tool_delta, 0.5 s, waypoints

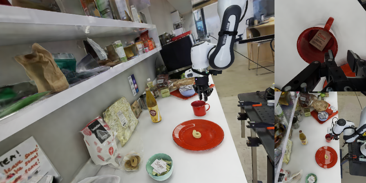R 302 412 783, -5 99 12, 41 14 -90, 30. Camera 537, -9 29 95, 95 31 0

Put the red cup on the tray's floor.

R500500561500500500501
